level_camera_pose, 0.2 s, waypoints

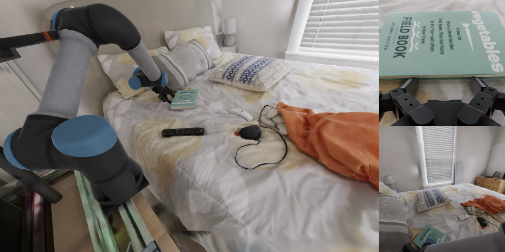R -173 492 958, 69 71 -12, -16 -1 -99, 85. Camera 502, -7 61 79, 99 12 0
R457623490569571488484499401085

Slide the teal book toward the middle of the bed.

R463622489570571488483500401085
